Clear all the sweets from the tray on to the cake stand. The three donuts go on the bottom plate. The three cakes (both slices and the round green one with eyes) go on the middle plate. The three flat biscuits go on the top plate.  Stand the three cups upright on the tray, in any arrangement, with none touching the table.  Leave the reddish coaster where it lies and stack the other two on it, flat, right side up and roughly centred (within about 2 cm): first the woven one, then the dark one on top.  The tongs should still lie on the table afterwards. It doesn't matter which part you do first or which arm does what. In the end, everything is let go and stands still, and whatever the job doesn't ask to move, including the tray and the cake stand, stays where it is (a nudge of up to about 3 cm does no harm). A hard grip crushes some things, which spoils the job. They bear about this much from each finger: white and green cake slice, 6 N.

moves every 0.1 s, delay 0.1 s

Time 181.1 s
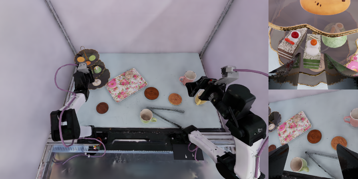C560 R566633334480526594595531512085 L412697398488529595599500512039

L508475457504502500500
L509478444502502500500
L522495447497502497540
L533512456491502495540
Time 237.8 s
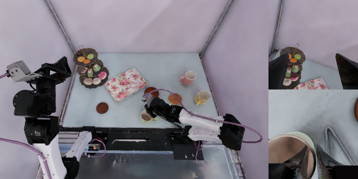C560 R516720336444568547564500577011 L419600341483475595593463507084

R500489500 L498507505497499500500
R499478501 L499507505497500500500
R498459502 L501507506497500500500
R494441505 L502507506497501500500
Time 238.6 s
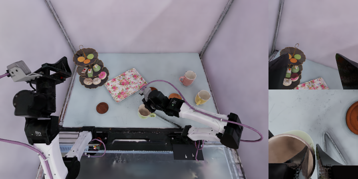C560 R511703340445570547565500576009 L418600341482475595593464508084

R466483537 L502507506497501500500
R473482527503498502493 L499507505497499500500
R469476529504497505493 L500507505497500499500
R466473533505497506493 L499507505497499499500
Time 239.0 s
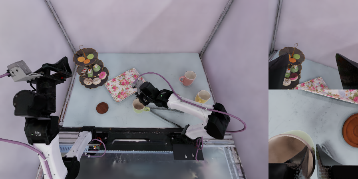C560 R504704349450574545566499575009 L419600341484475595593464506084

R459473540505498507493 L497507505497498500500
R466476534505498506493 L498507505497499500500
R466477533505498506493 L498507505497498500500
R465474534506497507493 L498507505497499500500
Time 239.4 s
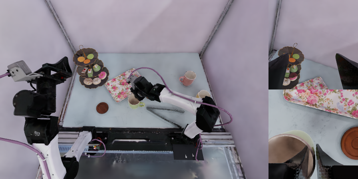C560 R496705357450574544566499575009 L419600341484475595593463506084

R458472541506498507493 L498507505497499500500
R466474534506498507493 L497507505497498501500
R467476534505498506493 L499507505497499500500
R467477534505498506493 L502507506497501500500
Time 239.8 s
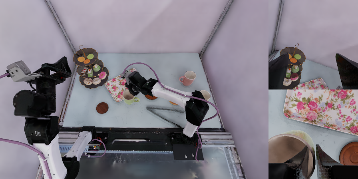C560 R487704365449574545566500575009 L419600341482475595593463507084

R460474540505498506493 L500507505497500500500
R468475533505498506493 L498507505497499500500
R471480531505498505493 L498507505497499500500
R472483531504498504493 L499507505497499500500
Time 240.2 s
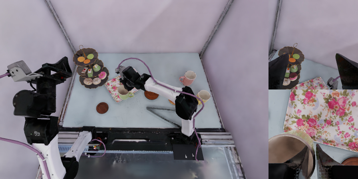C560 R478704375448572546566500575009 L419600341483475595593463507084

R466484538504498504493 L501507505497500500500
R472483531504498505493 L500507505497500500500
R478493526504498504493 L498507505497499500500
R483500520504498503493 L497507505497498501500
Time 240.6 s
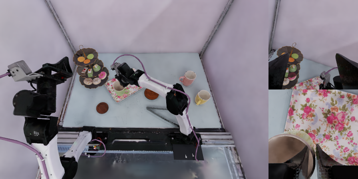C560 R470707383448572546566500575009 L420600341484475595593463505084

R481498520504498504493 L499507505497499501500
R483500518505498505493 L501507505497501500500
R486496515506498507493 L500507505497500500500
R488488514507498508493 L499507505497499500500
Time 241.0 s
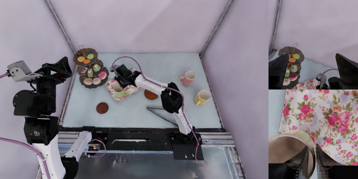C560 R468715385451575544566500575009 L419600341483475595593463507084

R489489513507498508493 L501507505497500500500
R491491511506498507493 L500507505497500500500
R492491510506498506493 L498507505497499501500
R492491510505498506493 L497507505497498501500
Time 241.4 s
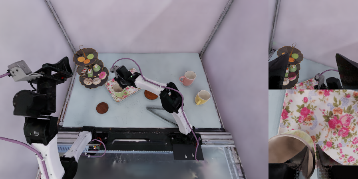C560 R468718386449574545566500575009 L420600341484475595593463506084

R492491510505498506493 L499507505497499501500
R491490510505498506493 L501507505497501500500
R492492510505498506493 L500507505497500500500
R493495508505498505493 L499507505497499500500
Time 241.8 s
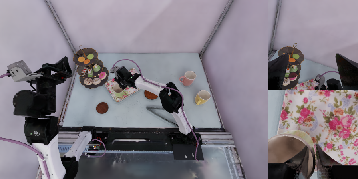C560 R467719386448573545566500576009 L419600341483475595593463507084

R494495508504498504493 L501507505497500500500
R496495506503499502493 L500507505497500500500
R498496505503499501493 L497507505497498500500
R498496505503499501493 L496507505497498501500
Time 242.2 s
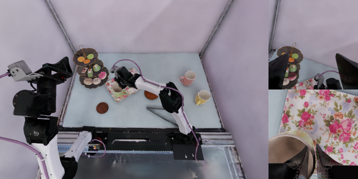C560 R466719387446570546565501576009 L420600341484475595593463505084

R498496505503499501493 L498507505497499501500
R498496505503499501493 L499507505497499501500
R498496505503499501493 L502507506497501500500
R498496505 L501507505497501500500
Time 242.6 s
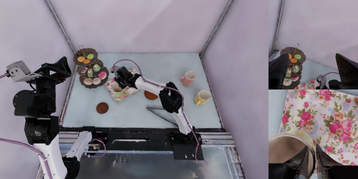C560 R466719387446570546565501576009 L419600341482475595593463507084

R498496504 L499507505497499500500
R499496504 L499507505497499500500
R499497503 L500507505497500500500
R499497503 L499507505497499500500
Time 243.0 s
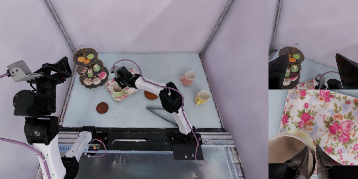C560 R466719387445570546565500576009 L420600341484475595593463506084

R499497503 L497507505497498500500
R499497503 L498507505497499500500
R499497503 L498507505497499500500
R499497503 L498507505497499500500
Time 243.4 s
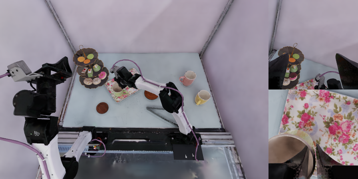C560 R466718387445570546564500576009 L419600341483475595593463506084

R499497503 L500507505497500500500
R499497503 L501507505497500500500
R499497503 L501507505497500500500
R499497503 L500507505497500500500
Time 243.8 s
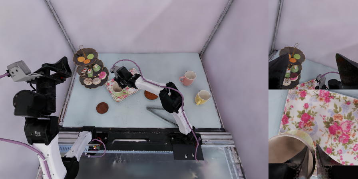C560 R466718387445570546564500577009 L419600341483475595593463506084

R499497502 L497507505497498501500
R499497502 L497507505497498501500
R499497502 L499507505497499501500
R499497502 L499507505497499501500
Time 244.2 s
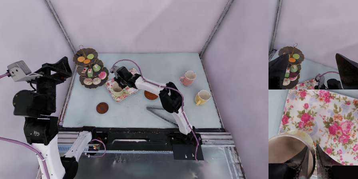C560 R466718387445569547564499577009 L419600341483475595593463506084

R499497502 L498507505497499501500
R499497502 L498507505497499501500
R499497502 L498507505497499501500
R499497502 L501507505497500500500
R499497502 L502507505497501500500
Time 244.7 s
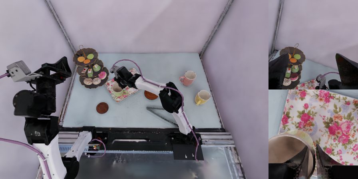C560 R466718388445569547564499577009 L419600341482475595593463508084

R499497502 L500507505497500500500
R499497501 L498507505497499501500
R499498501 L497507505497498501500
R499498500 L500507505497500500500
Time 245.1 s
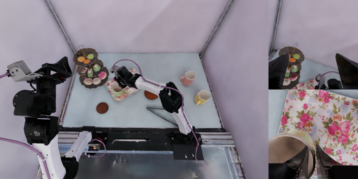C560 R466718388445569547564499577009 L419600341483475595593463507084

R499498500 L501507505497501500500
R499498500 L500507505497500500500
R498498500 L501507505497500500500
R499498500 L501507505497501500500
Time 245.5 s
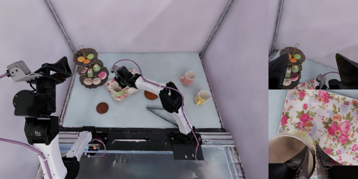C560 R466718388445569547564499576009 L419600341482475595593463507084

R498498500 L500507505497500500500
R499498500 L498507505497499500500
R498498500 L500507505497500500500
R499498500 L501507505497500500500
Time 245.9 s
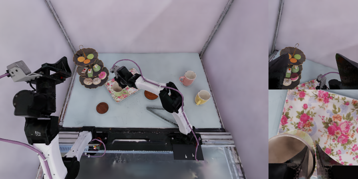C560 R466718388445569547564499576009 L418600341482475595593463508084

R498498500 L502507505497501500500
R498500500 L500507505497500500500
R498503500 L497507505497498500500
R499503500 L497507505497498500500
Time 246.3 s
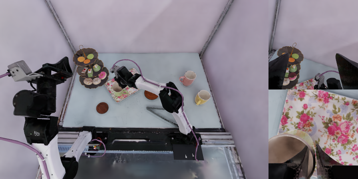C560 R466718388445569547564499576009 L420600341484475595593463505084

R499503499 L498507505497499500500
R500503499499500500519 L498507505497499500500
R500503498499500500519 L498507505497499500500
R501503498499500500517 L500507505497500500500
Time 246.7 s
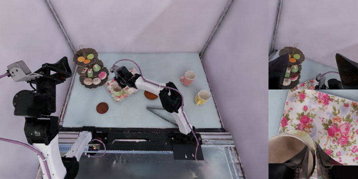C560 R465718389444567548564499576018 L419600341483475595593463507084

R504507495498500498500 L501507505497500500500
R505509494497500497500 L501507505497500500500
R506510493496500496500 L500507505497500500500
R507511492496500496500 L497507505497498501500
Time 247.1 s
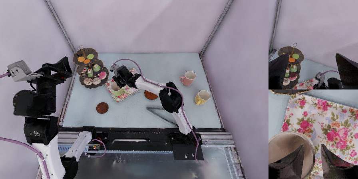C560 R464716390442565549565499576027 L420600341484475595593463505084

R507503492496500496500 L497507505497498501500
R507495492496500496500 L498507505497499501500
R507483492496500496500 L499507505497499501500
R507471493496500496500 L499507505497500501500
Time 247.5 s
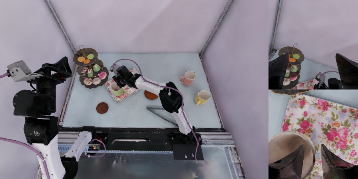C560 R464716390442565549565499576027 L419600341483475595593463507084

R507463493496500496500 L501507505497500500500
R509463491496500495500 L500507505497500500500
R515467488495501494500 L501507505497501500500
R520471487494501493500 L499507505497499500500
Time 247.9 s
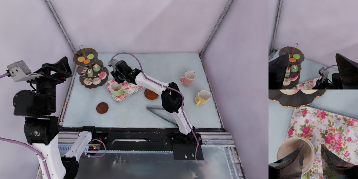C560 R462703392441563551565499576027 L419600341483475595593463506084

R539478485493506492500 L499507505497499500500
R557479485493511492500 L501507505497500500500
R576484482494516493500 L499507505497499500500
R588488480495520493500 L497507505497498501500
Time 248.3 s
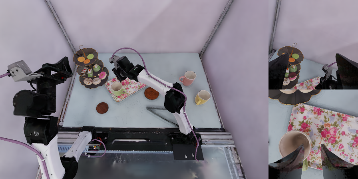C560 R469696391444565551567499574027 L420600341484475595593463505084

R590497479496522494506 L497507505497498501500
R586502481497522495506 L497507505497498501500
R583510481497522495505 L498507505497499501500
R582513482497521495500 L498507505497499501500
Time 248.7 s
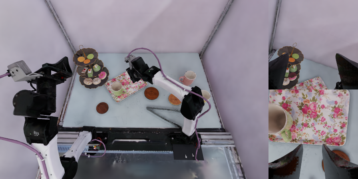C560 R494692386457568559580498560032 L420600341484475595592462506084

R582514481498521495500 L499507505497499501500
R581513481498521495500 L501507505497501501500
R581513480498521495500 L501507505497501500500
R581514480497520495500 L500507505497500500500
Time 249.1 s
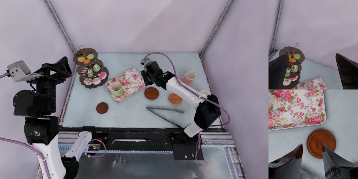C560 R518695382471569566590496544032 L419600341483475595593463507084

R582516479496520495500 L501507505497501500500
R582517477495520495500 L502507506497501500500
R581517476494521495500 L501507505497501500500
R581518474492521495500 L502507506497501500500
